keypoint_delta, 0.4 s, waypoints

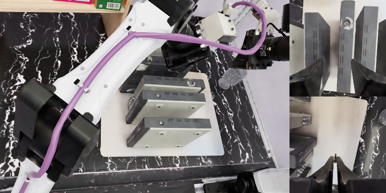R 415 447 398, -17 82 55, 97 3 24, 5. L 227 428 351, 72 68 16, 16 6 -99, 43. Camera 697, 26 85 46, 96 -29 0

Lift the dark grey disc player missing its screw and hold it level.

R605533577558494524549493507 L535539502486511476491518486
